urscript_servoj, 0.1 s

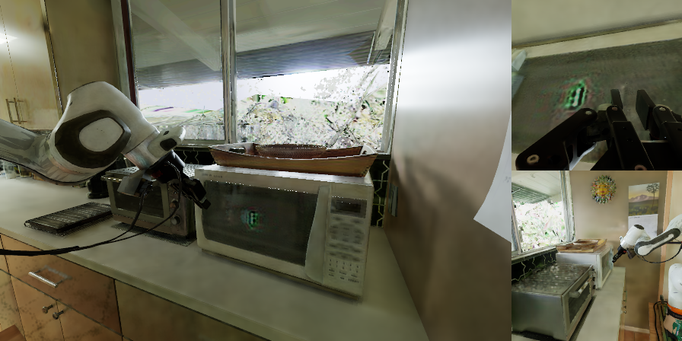R joints -1 -43 -28 -158 -42 155 17, 428 -209 232, 56 -28 -78, 28 95 -14, 22. Camera 31 -590 422, 86 47 -18, 48 -88 0
servoj([-0.0114, -0.7429, -0.4973, -2.7525, -0.7303, 2.7078, 0.3023])
rq_move(193)

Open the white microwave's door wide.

servoj([-0.0251, -0.5099, -0.6609, -2.6283, -0.7099, 2.8581, 0.3162])
rq_move(195)
